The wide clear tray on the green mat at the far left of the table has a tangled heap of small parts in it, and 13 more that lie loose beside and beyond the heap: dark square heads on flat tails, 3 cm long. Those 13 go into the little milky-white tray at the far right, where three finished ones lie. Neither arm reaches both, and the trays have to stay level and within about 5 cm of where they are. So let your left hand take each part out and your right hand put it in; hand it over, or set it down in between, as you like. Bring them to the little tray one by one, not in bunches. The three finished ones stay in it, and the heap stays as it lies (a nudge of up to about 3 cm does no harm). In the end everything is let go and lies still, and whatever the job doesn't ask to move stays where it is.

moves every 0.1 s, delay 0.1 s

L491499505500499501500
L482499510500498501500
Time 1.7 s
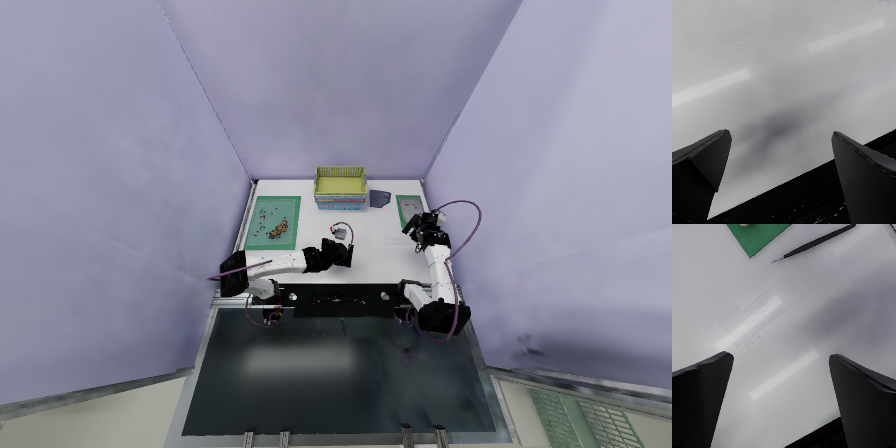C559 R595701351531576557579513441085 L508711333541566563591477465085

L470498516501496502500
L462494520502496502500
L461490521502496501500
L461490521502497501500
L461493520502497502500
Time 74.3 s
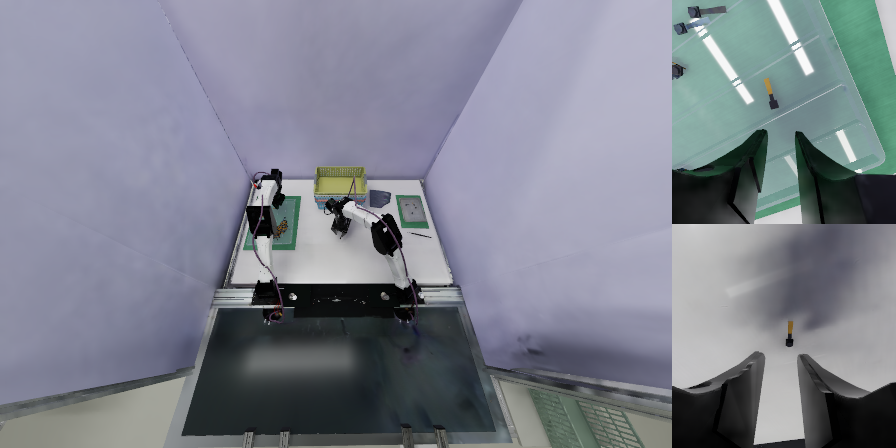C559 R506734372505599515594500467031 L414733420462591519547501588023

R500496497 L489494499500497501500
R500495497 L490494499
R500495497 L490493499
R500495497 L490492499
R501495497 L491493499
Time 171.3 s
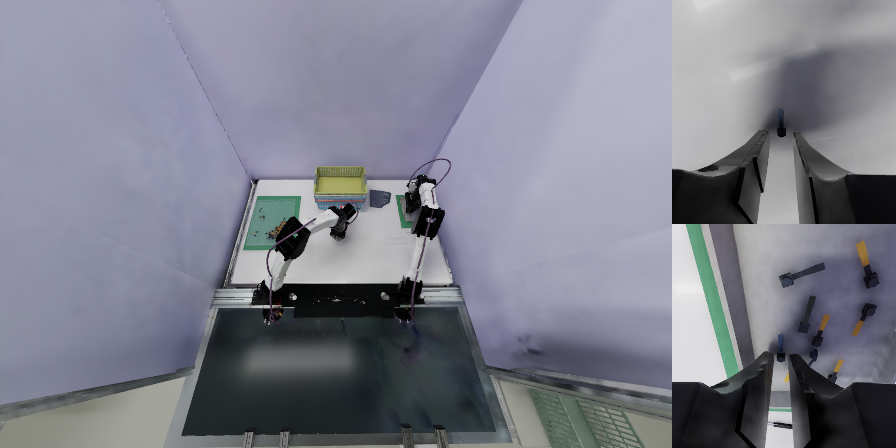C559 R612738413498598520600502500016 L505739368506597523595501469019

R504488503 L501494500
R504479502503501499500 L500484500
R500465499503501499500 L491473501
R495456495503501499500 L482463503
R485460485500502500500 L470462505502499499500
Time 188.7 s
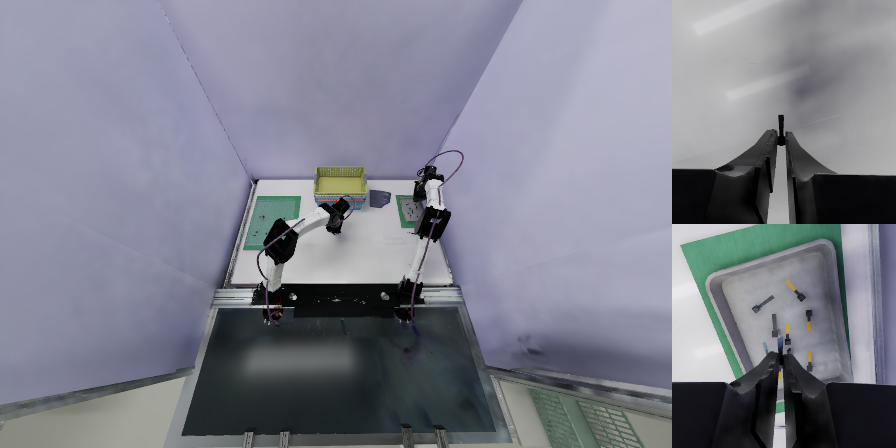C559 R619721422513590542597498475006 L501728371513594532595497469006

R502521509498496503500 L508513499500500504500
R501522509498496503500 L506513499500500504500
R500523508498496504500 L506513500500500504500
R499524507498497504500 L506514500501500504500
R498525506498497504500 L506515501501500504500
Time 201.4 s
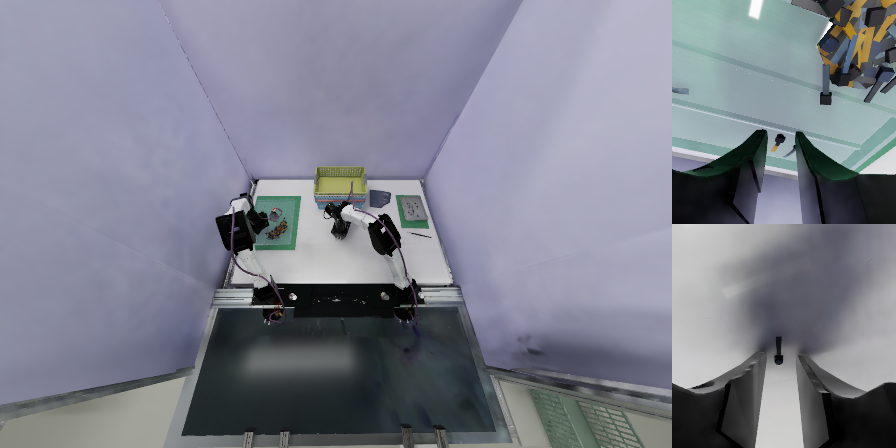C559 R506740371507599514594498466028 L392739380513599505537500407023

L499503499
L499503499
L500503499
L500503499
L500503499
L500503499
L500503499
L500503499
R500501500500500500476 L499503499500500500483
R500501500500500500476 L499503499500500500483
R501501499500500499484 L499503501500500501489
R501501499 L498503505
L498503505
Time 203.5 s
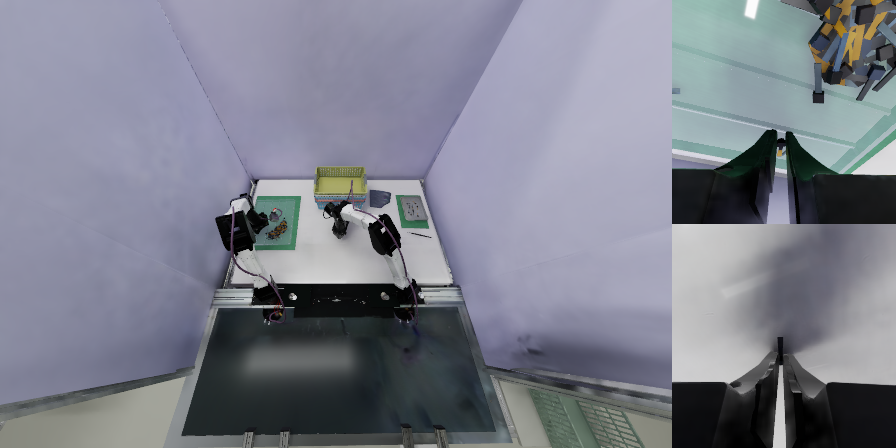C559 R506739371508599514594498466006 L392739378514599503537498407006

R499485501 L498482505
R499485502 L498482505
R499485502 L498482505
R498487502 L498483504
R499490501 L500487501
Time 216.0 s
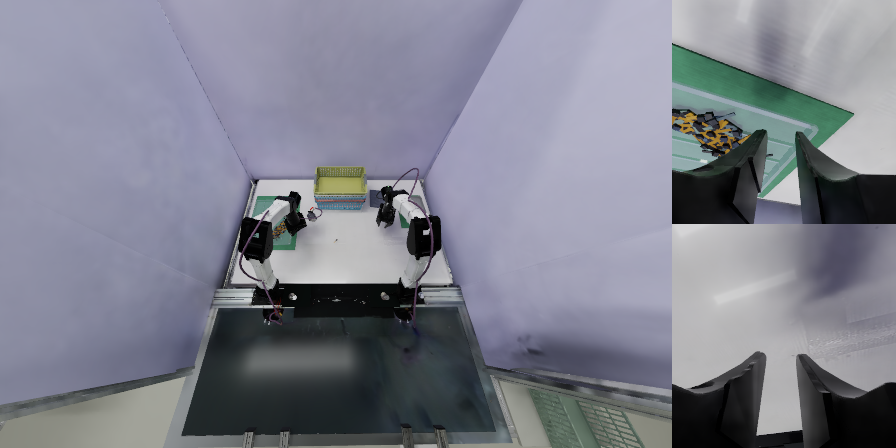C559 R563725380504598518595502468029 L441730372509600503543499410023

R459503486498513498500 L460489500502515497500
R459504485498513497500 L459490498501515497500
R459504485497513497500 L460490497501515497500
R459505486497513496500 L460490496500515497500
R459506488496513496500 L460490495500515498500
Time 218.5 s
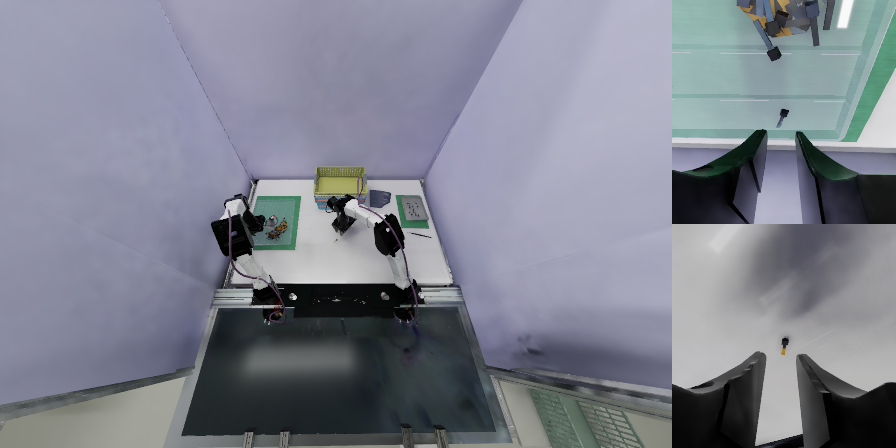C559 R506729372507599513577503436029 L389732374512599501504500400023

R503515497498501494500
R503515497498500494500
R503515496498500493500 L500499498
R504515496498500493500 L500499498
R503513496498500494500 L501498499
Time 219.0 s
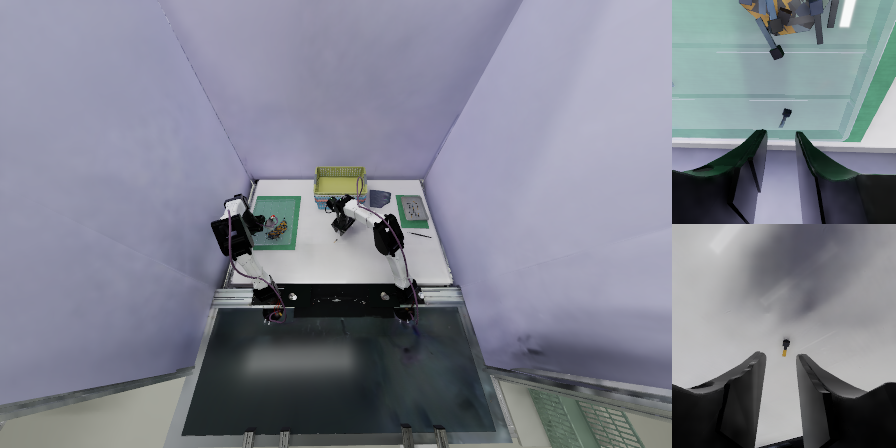C559 R506731372508599513577503436029 L388732375512599501503501400023

R502507498499500496500 L502498499
R502500500 L502498500
R502496501 L501497500
R502496500 L501498500
R502498499
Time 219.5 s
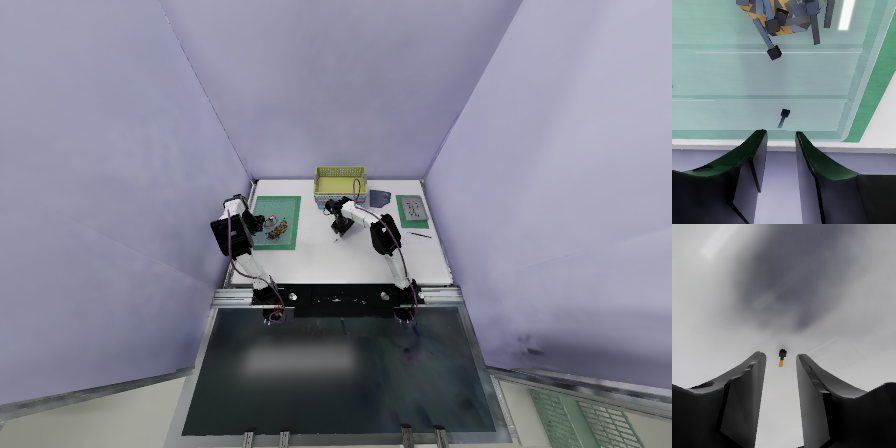C559 R506733372512598513577499436029 L389732374514599501503500400023

R501499499
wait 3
R497502497 L501503500
R494506493 L501506499
R491509490 L502510499
R490512488 L502512498
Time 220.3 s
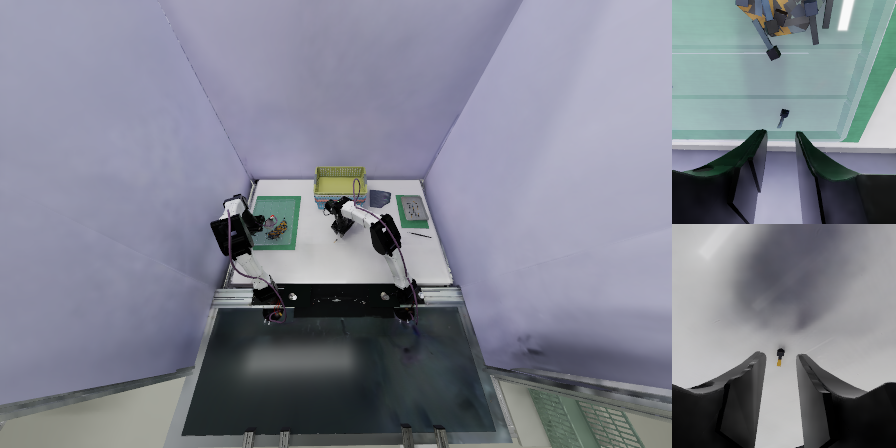C559 R506734371512598512577498436029 L389732374514599500503500400023

R492512490 L503513498
R495512494 L502514498
R498513498 L502515498
R500513499 L502515498
R500514499 L502516497
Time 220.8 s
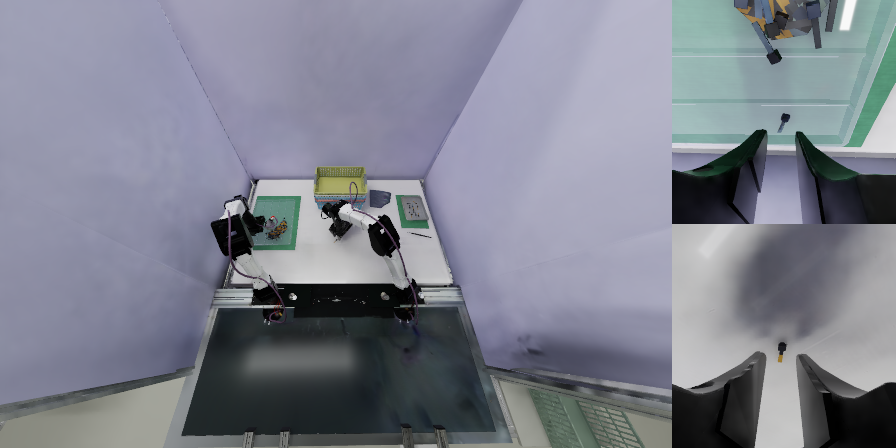C559 R504736369512598512577498436029 L389734374514599501503501400023

R500514499 L502516498
R500515499 L502516498
R501516498 L502516498
R500514498 L502513498
R501512498 L502511498
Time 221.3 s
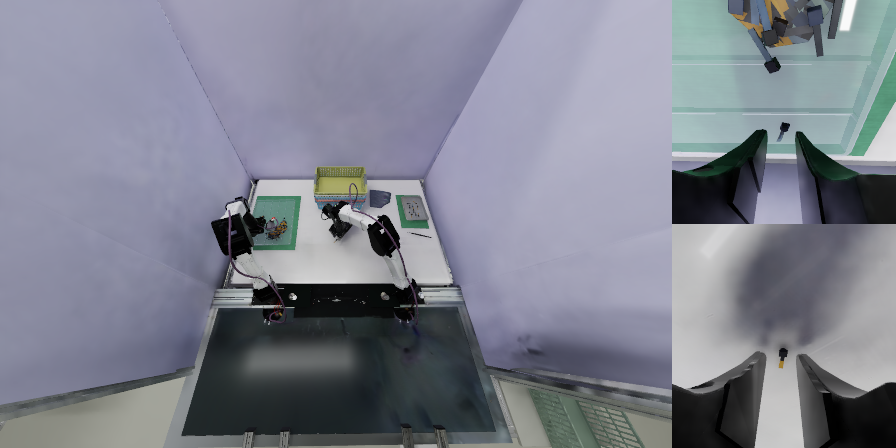C559 R503738369512598513577499436029 L389737374514599501503501400023

R501511498 L502509497
R501511497 L502509497
R501511497 L503509497
R501510497 L503509496
R500507498 L502508497
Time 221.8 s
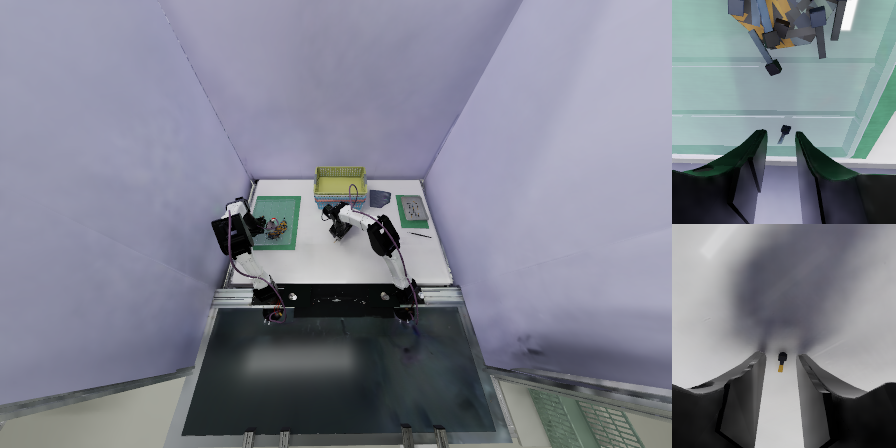C559 R504739369512598513577499436029 L389738374514599501503501400023

R500504499 L501505499
L501502501
hold
hold
hold
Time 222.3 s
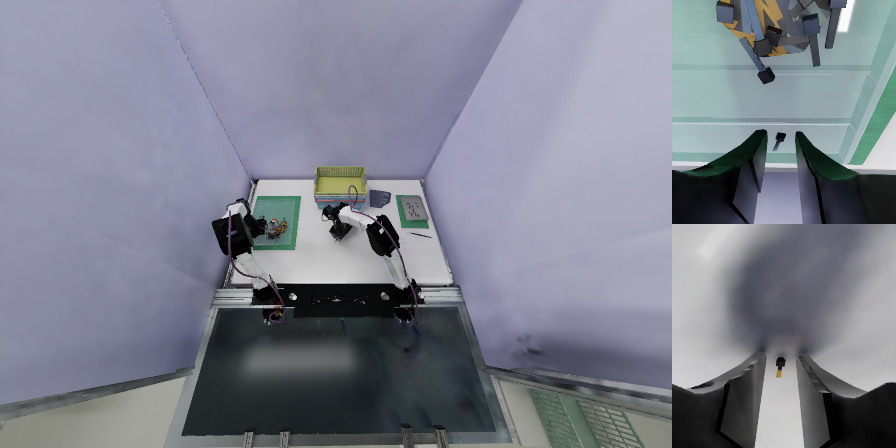C559 R504740368512598512577498436029 L389739373514599500504500400023

hold
hold
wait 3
R500501499499500500476 L501501499499500500483
R500501499499500500476 L501500499499500500483
R501501498499500499484 L501501500500500500488
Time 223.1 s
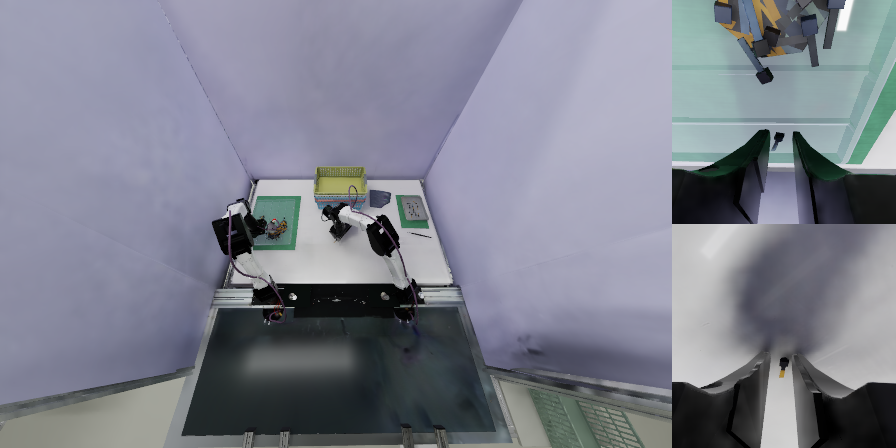C559 R503740369512598513577499436014 L389739373513599500504499400013

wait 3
R500494499 L500495500
R500488499 L500489500
R500483499 L500484500
R500479499 L499479502
R498479502 L499479502
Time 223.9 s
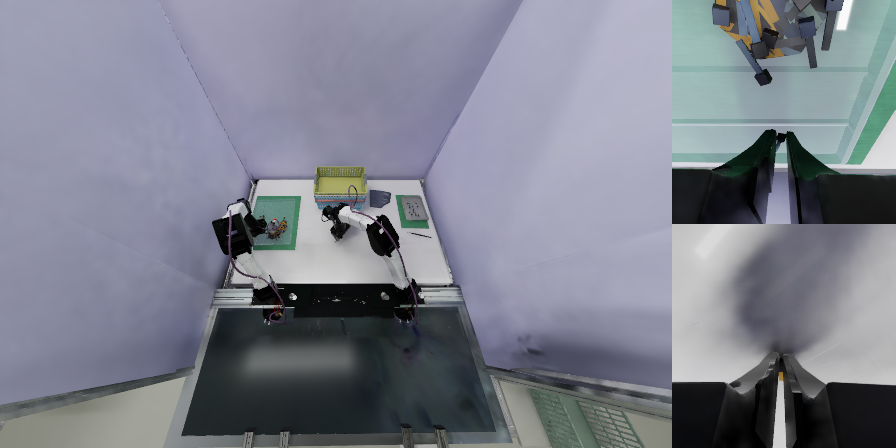C559 R504740367513598511577497436006 L389739373513599500504499400008

R497481505 L499480502
R497484505 L498481504
R496484505502500502500 L497482504
R496486506502500503500 L497482505
R498491504 L496482505
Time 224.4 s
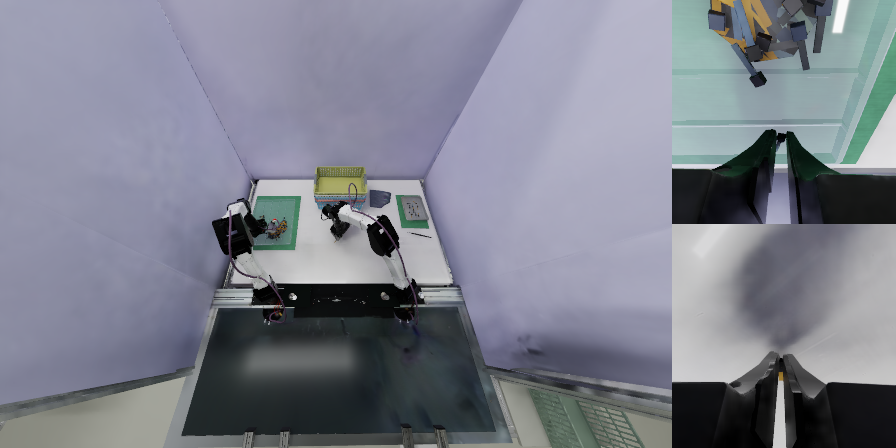C559 R504737368514598511577496436006 L390739372515599498504497400008

R500494502 L496483505
R500495501 L497486503
R500495501 L498490501
R500495502 L499494500
R500495502 L499498500
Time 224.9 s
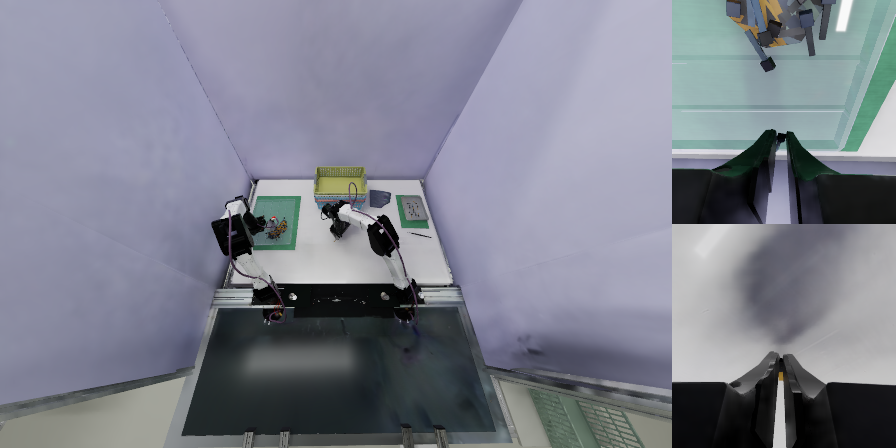C559 R504736368513599511577497436006 L390734374514599500504499400008

R500496502
R499496501
R499496501
R499496501
R500498501
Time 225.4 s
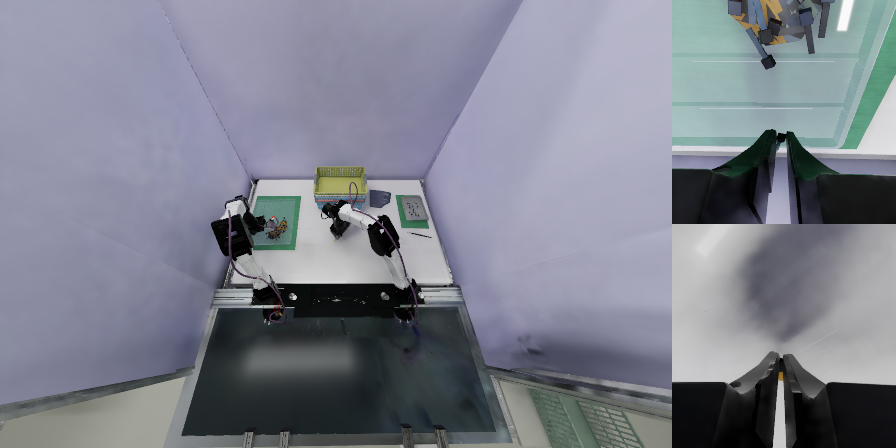C559 R504736368512599511577498436006 L390734374514599500504500400008

hold
hold
R500502500
hold
hold
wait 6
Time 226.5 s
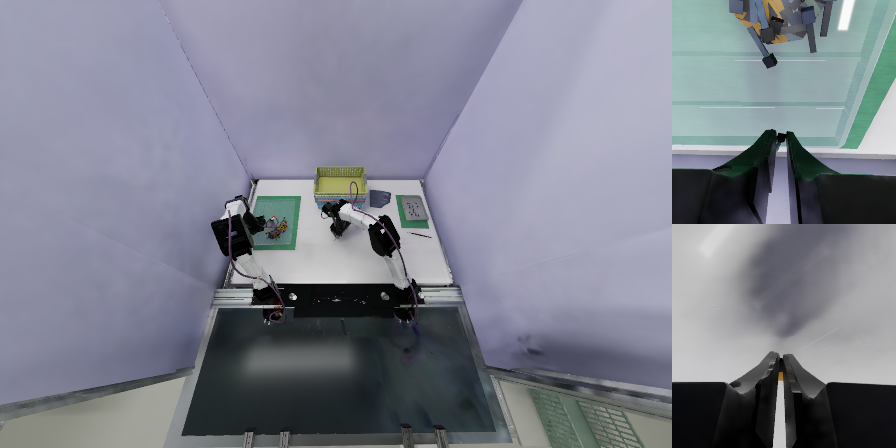C559 R503735368512599512577499436006 L389734374513599501504500400008

R507495500500499499500 L505495499
R514488501501498499500 L510489499499498499500
R528484503501496498500 L523485499499496499500
R539481504502495498500 L534482498500494499500
R546482507503494498500 L541481498500493500500
R548487509504493497500 L544485495500491499500
R546491510504491497500 L544493490498489498500
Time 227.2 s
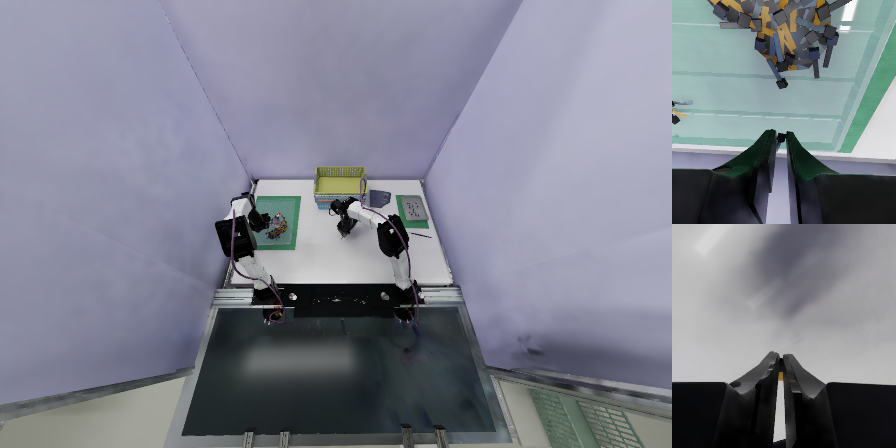C559 R515730369512599512579498439006 L398729376512599503507502400008

R545495512504490497500 L544498489497488498500
R544496513505490497500 L543499491497488498500
R545495514505490497500 L543498494499488498500
R545495515506490497500 L542498494499488498500
R545495516506490496500 L542498494500488498500
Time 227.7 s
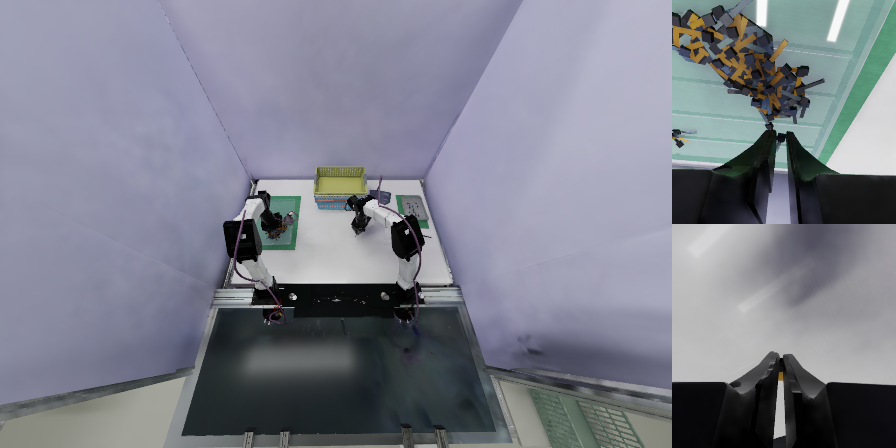C559 R533727371511598515584499445006 L415728373512599502517500402008

R545497517505489496500 L542498495500487498500
R545497518505489496500 L543499496500487498500
R545498518505489496500 L543499496500487499500
R544498517505489497500 L542500497500488499500
R543497518505489497500 L541500497501488499500
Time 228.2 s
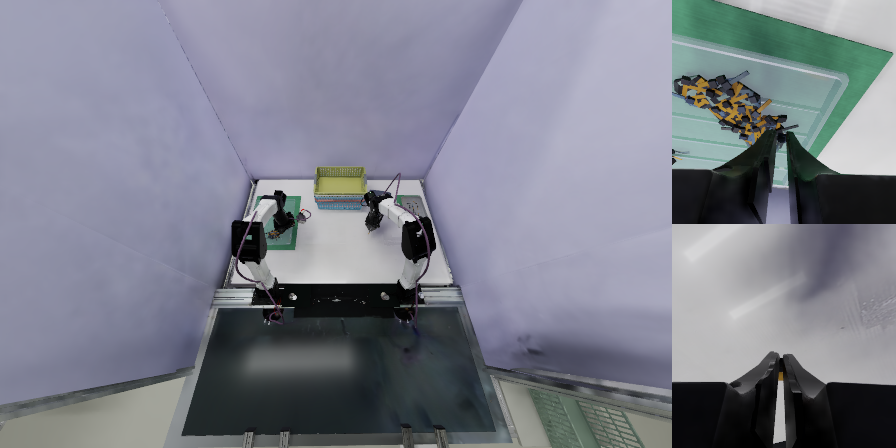C559 R551726376512597520588499453006 L431727372512599503528499404008

R542497520505489498500 L540500498501488499500
R541497521504489498500 L540500499501487499500
R540498521504489499500 L540499500501487500500
R539498521504488499500 L541499502501488500500
R537497524505488499500 L542499505502488500500
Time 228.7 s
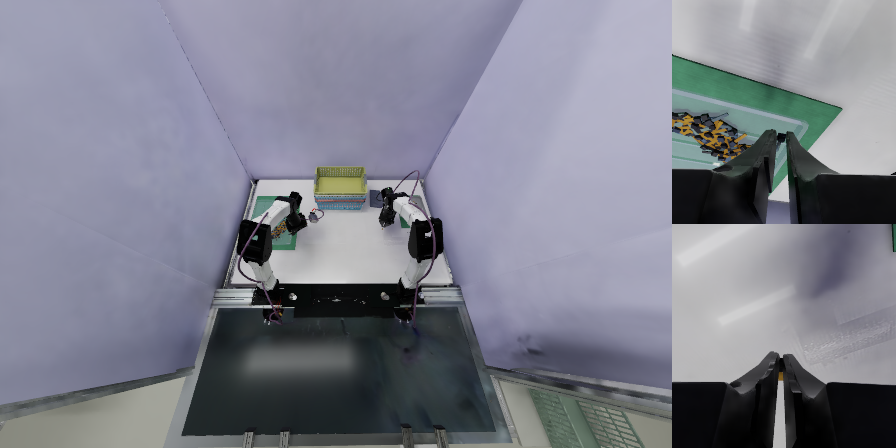C559 R569725381512596524592498460006 L447727370512599504539499408008

R537497527505488499500 L542501506501488499500
R536497530505488499500 L542503505501487500500
R536496534506488500500 L542503505501487500500
R536500535505488500500 L542503505501488500500
R536504534504489500500 L543502505501488500500
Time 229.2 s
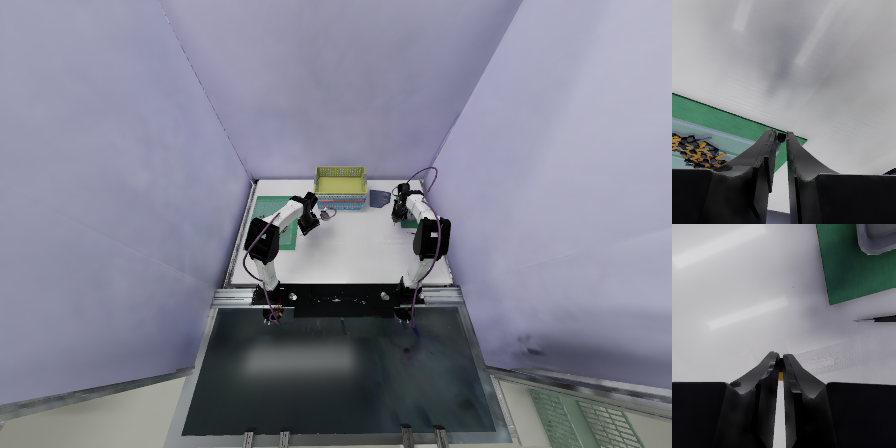C559 R585722388510595530595499469006 L463726369511599506549500413007

R536505534503489500500 L542503505501488500500
R536505535504489500500 L542503504500488500500
R536504535504489500500 L541504502499488500500
R536505533504489500500 L541505501499488500500
R536505534503489500500 L540505499499488501500
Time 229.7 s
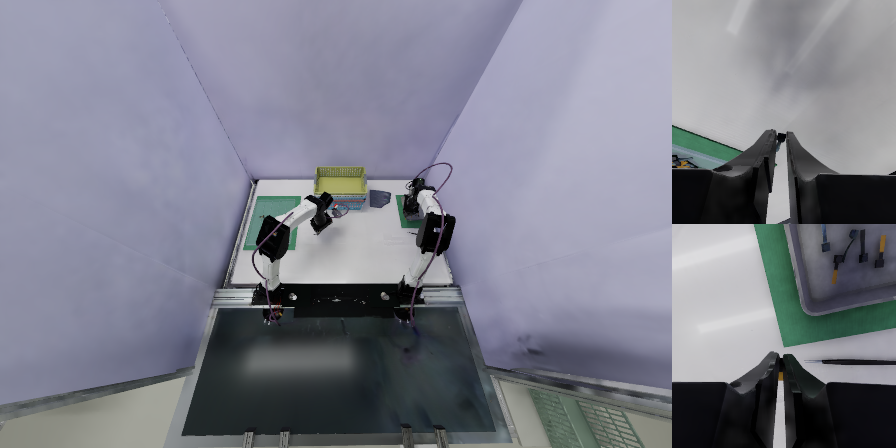C559 R601721397508594534598499478006 L479726370512599509558500419007

R535507533503488500500 L539506498499489501500
R535509532502489501500 L538506498499489502500
R532511528501489501500 L533507499499490502500
R531511527501489502500 L528508499498491502500
R525512524500490502500 L522508499498492502500
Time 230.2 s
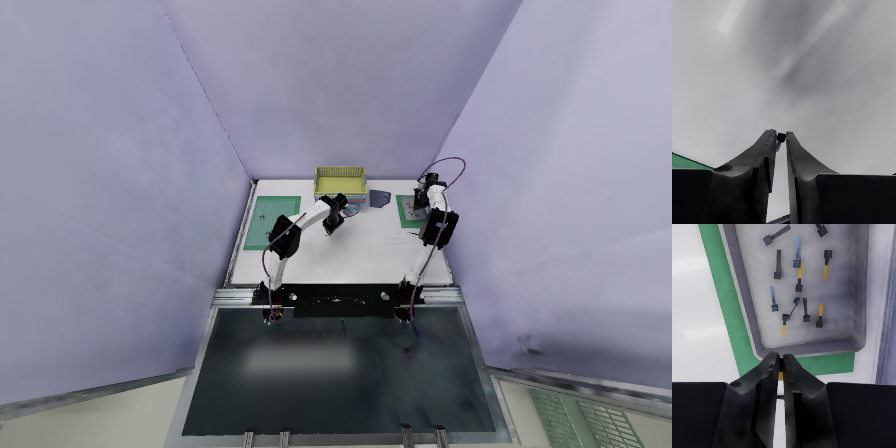C559 R617721409506591540599499487006 L495727370511599510567500426007

R521513521500491502500 L519508499499493502500
R515514517500492502500 L516509499499494502500
R512515514499493503500 L515509499499495502500
R509515512499494503500 L513509499499496501500
R509515512500496503500 L511510500500497501500
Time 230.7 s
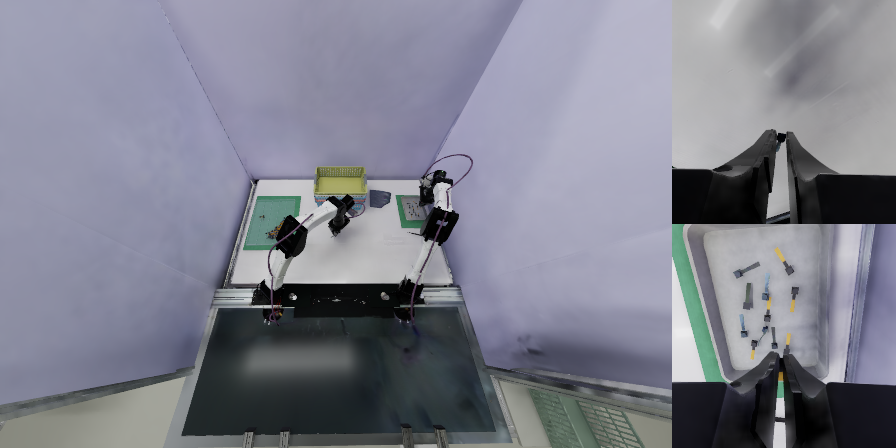C559 R626722415504591542600498495006 L502729369510599510572499431007

R506517508499496503500 L509510500
R504517508499497503500 L509510501
R503517509500497503500 L509511502500499501500
R503518508500497503500 L509512504
R502519507500498503500 L508512504
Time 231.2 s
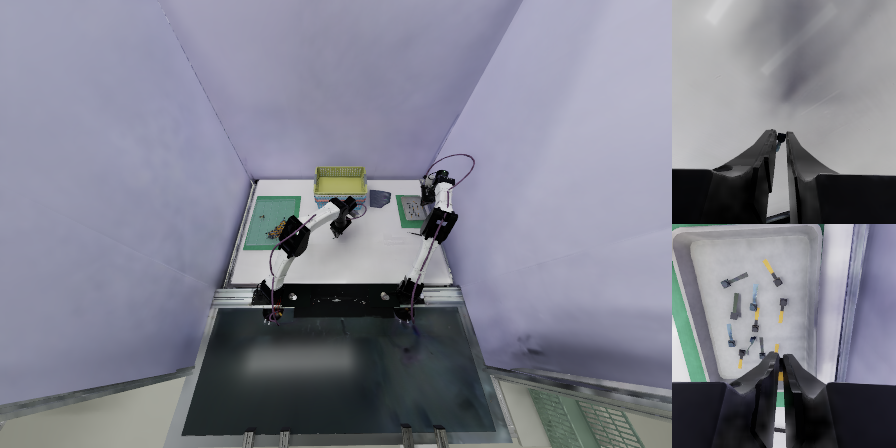C559 R629724417502591542600499498006 L504731368509599509574499432007

R502519508 L507512504
R501517508 L507510504
R500514508 L506509504
R500513508 L506508504
R500512508 L506507503
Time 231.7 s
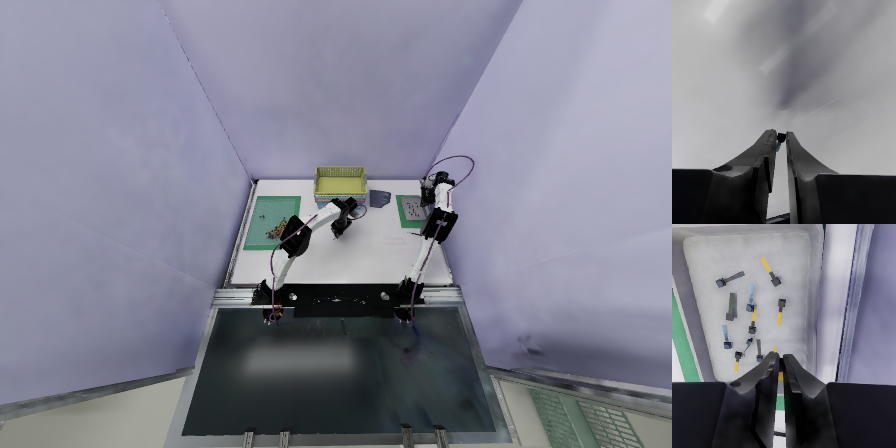C559 R629726417501591541600500499006 L504733368509599508574499433007

R500512508 L505507503
R500512508 L505507503
R500511508 L505506503
R501507506 L503504503
R501500505 L502500503
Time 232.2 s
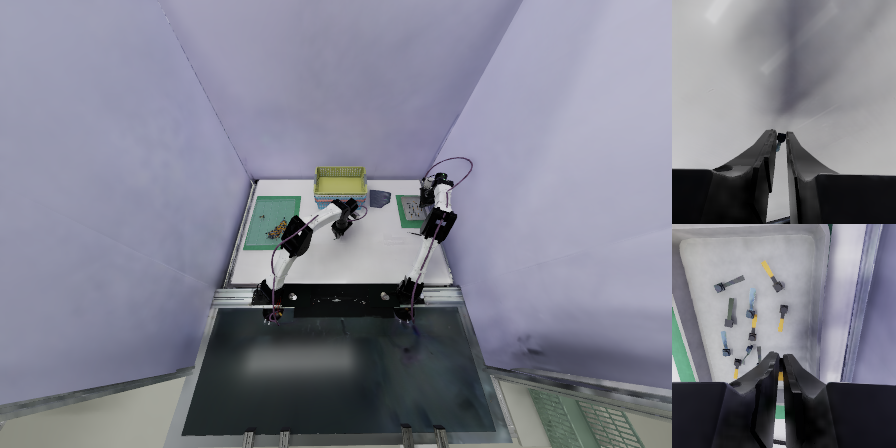C559 R629730418499591540600502499006 L505735368508599508574500433007

R501495504 L502497503
R501494503 L501497502
R500496501 L500498501
hold
R499500498
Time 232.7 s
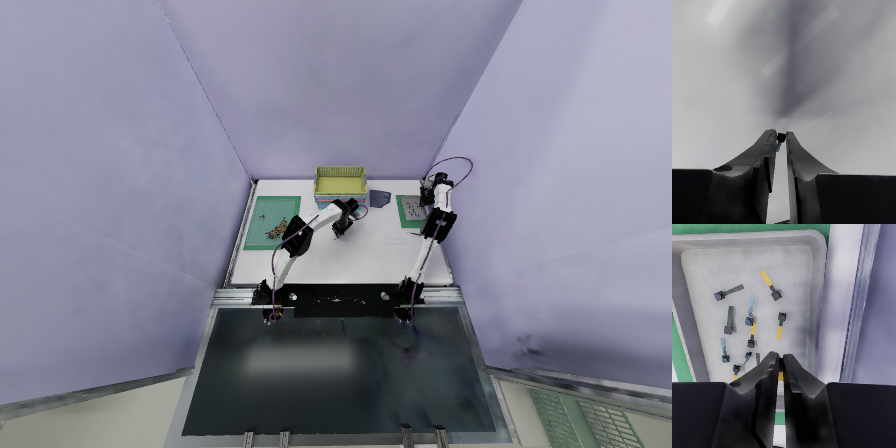C559 R629729419499590543600501500006 L506735369509599510574500433007

R499500498
R499501498
R499500498
R499501498
R499501498
R499500498
R499501498
R500501498
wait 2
R500498500
R500504499 L499504499
R500511499 L499509499
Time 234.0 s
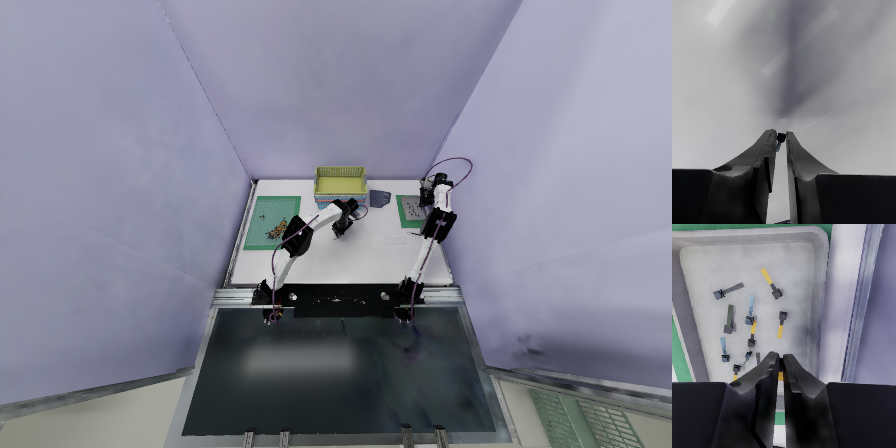C559 R629730419499591542600502500006 L506735369509599510574500433007

R500512499 L499512499
R502505503 L499515499
R503496507504500497500 L499514499
R503494507505500497500 L500513500
R503494505504500498500 L499513499
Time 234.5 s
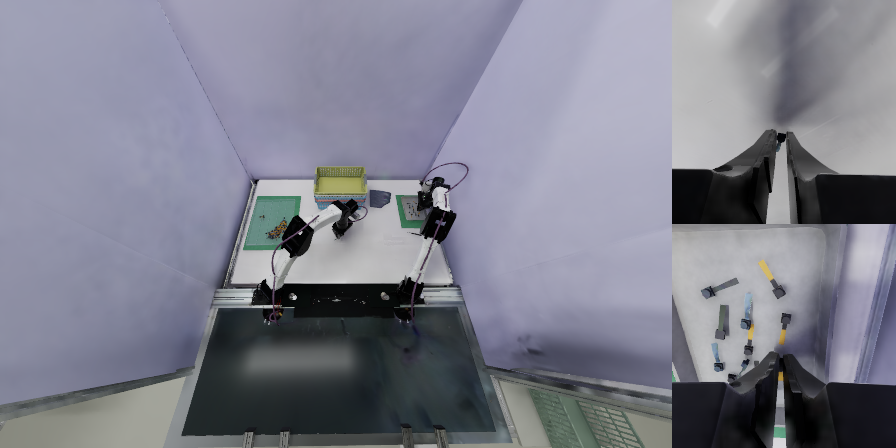C559 R628737417497592539600503499006 L506737369509599510574500433007

R502493504503500498500 L499512499
R502492504503500498511 L498512498499499501512
R502492504503500498511 L498510498499499501512
R502492504502500498509 L497510497499499501510
R502491503 L497510497
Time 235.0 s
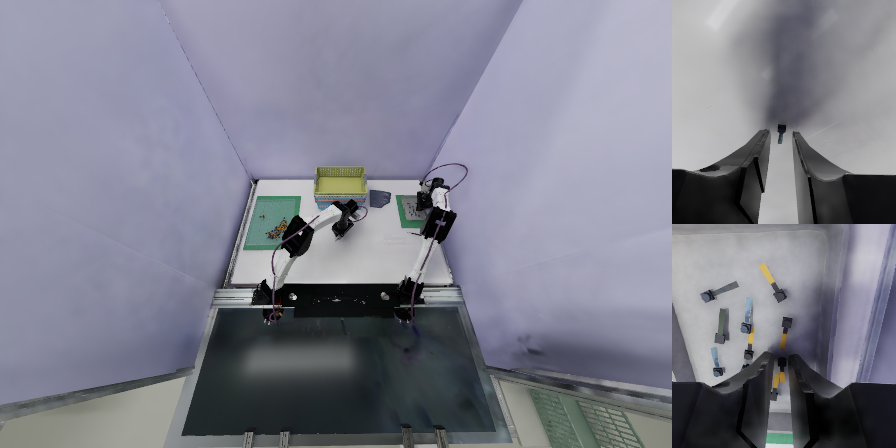C559 R629738418498591540600503500015 L506738370510599511574500433018

R502491503 L497509497
R502491503 L499506498
R502481503 L500495500
R502471503 L500486500
R496461499501501499500 L493475499
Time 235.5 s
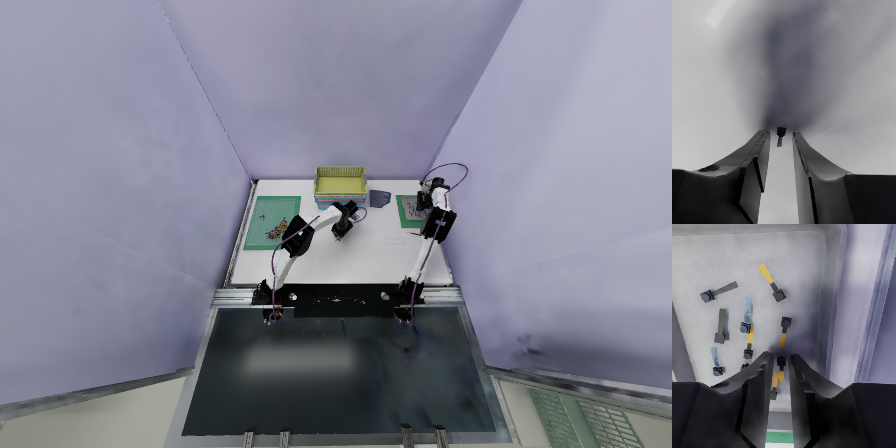C559 R629736418499591541600502499016 L506739369509599510574500433018

R489459492499502500500 L487465499
R475471479496504501500 L476464499
R465476474496506501500 L468462500
R458482472497508501500 L460465500
R458487476499509500500 L455473498
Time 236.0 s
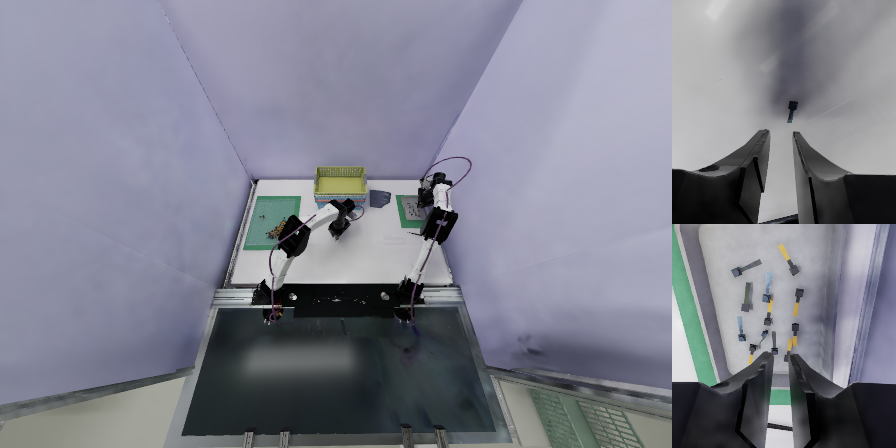C559 R623726413500592539600501497016 L500734368508599509575500434018

R462495480500510500506 L457482499
R464501480499511500506 L460486501502503499500
R465502481499511500506 L462488504502503498500
R464501481499511500500 L462487506503503497500
R463500481499511500500 L463486508503503497500
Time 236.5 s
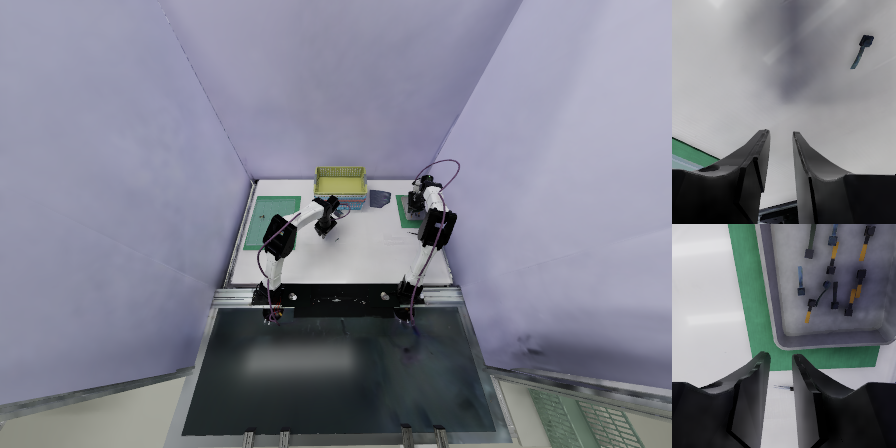C559 R607724403502594535600501490022 L482730368505600508577501436018

R463500481499511500500 L463487508503504497500
R462501481499512500500 L464488508503504497500
R462503480499512500500 L464490507502505497500
R462504479498512500505 L464491508502505496500
R463504479498512500505 L464491510502505496500
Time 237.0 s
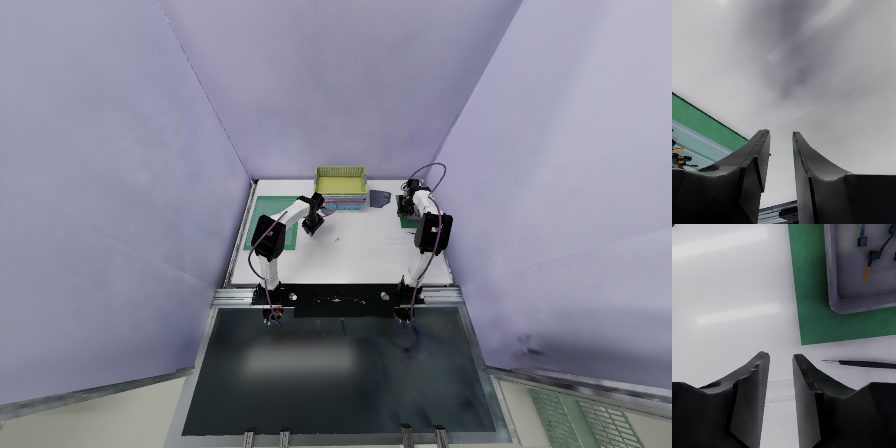C559 R591723395505595532598501482023 L465729371505599509578502437018

R463504480498512500506 L464491511502505496500
R463505479498513500500 L465491512503505497500
R462505479497513500500 L466491512503505497500
R461505479497513500500 L466491512502505497500
R462506479496513500500 L466491514502505497500
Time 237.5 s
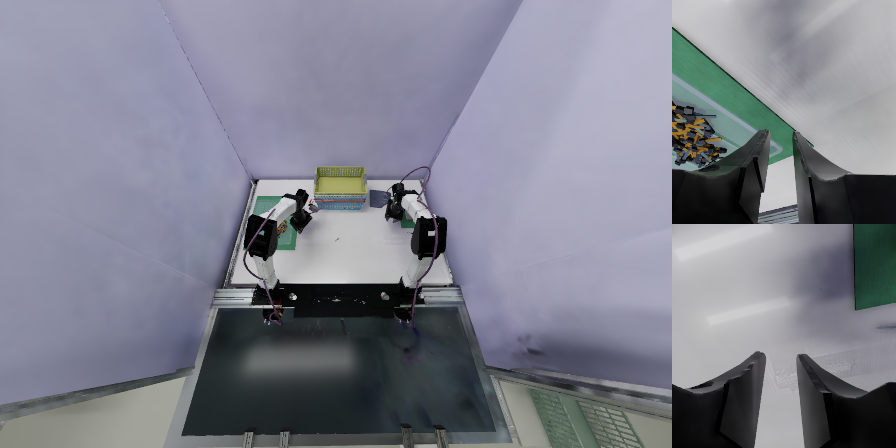C559 R575723388507595530596501474029 L450729375505599509578502437018

R462507476495513500500 L466490516502505497500
R463508475494513499500 L468490519502505497500
R463508475494513499500 L469491521502505497500
R463508475494513499500 L469493522501505497500
R464508476494513499500 L469497519499505497500
